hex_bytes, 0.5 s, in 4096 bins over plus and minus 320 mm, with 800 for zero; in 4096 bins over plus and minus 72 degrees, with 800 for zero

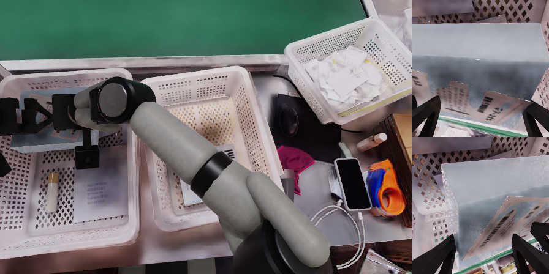R -240 508 232, -45 84 30, -89 -40 -23, 57. L -343 509 219, 22 90 38, -97 23 0, 83. Camera 726, 7 94 35, 100 -7 0

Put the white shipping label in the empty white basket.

7EC80D7BA8008008005FE7EC7E97BA7FE8007F6155
